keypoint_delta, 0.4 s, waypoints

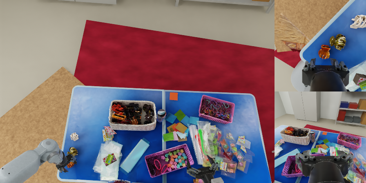R 315 1188 231, -14 58 80, 98 -3 19, 101. L -335 1408 215, 17 98 -11, 73 -5 68, 57. Camera 1434, 2 90 44, 100 -2 0

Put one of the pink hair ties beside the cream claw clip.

R487504504544509502465511484 L499484502502501503496501497
